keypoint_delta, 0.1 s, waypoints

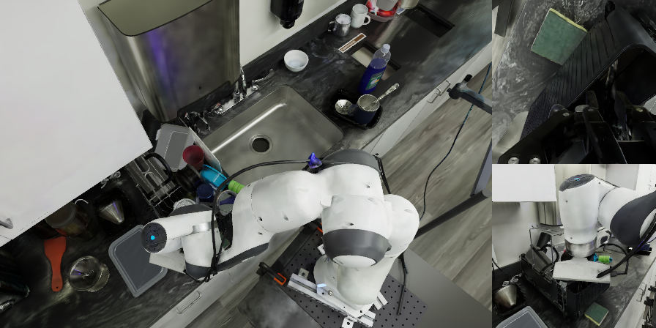R -178 1080 308, 12 94 32, -95 2 30, 20. Camera 1251, 0 89 45, 100 1 0

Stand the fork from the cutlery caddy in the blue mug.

R495518506495500500504499499
